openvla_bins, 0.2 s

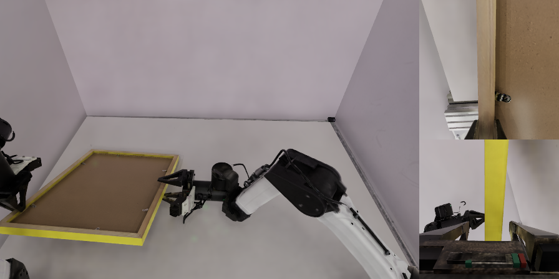R -137 143 746, -100 -5 3, -4 93 37, 53. L -466 161 619, -1 81 59, 100 6 -6, 15. Camera 688, 1 -76 -65

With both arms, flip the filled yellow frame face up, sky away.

127 128 128 128 128 128 147 128 128 128 128 128 128 0
